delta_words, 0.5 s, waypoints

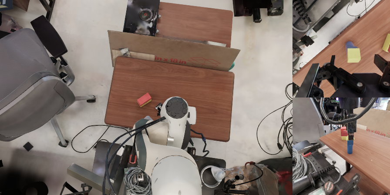R 96 1124 134, 0 100 0, -68 0 74, 88. Camera 1239, 0 98 21, 100 0 0

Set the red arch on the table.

R left 37 up 45 away 36 cw 3 close 1
